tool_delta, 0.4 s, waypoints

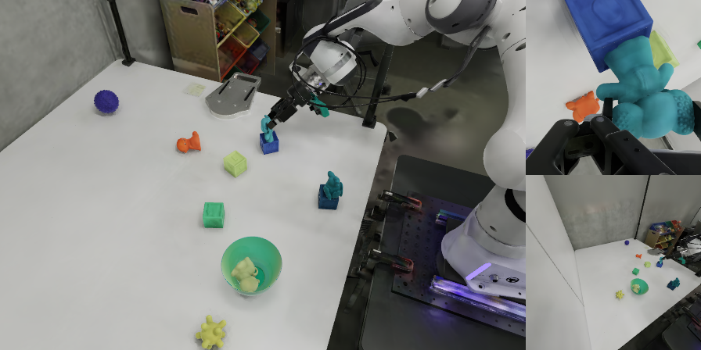R 16 777 885, -73 53 -42, 17 -46 -87, 68. Camera 889, 0 76 65, 100 0 0

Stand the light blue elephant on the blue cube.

R499500501500500500466
